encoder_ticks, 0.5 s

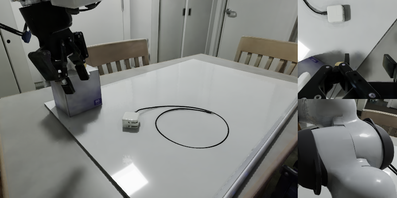R joints 29 43 12 -77 -15 107 4, 565 394 157, -7 -22 -97, -62 77 -13, 59. Camera 170 509 318, 69 -56 -46, -62 -78 2
2379,2534,2180,1175,1872,3271,2098,59

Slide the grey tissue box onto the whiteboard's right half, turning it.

2421,2586,2171,1264,1730,3302,1890,60
